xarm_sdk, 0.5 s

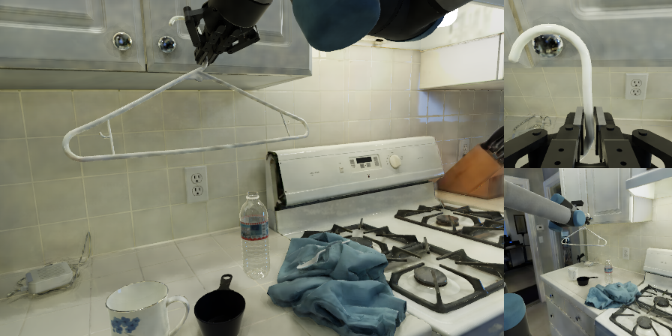R 617 153 469, 90 4 -44, -1 -99 -10, 8. Camera 104 401 359, 83 -54 -16, -55 -84 -4
arm.set_servo_cartesian([617.1, 153.0, 468.8, -166.9, -63.0, -12.2])
arm.set_gripper_position(77)

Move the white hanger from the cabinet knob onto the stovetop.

arm.set_servo_cartesian([606.2, 150.5, 469.6, -167.3, -62.0, -11.9])
arm.set_gripper_position(4)
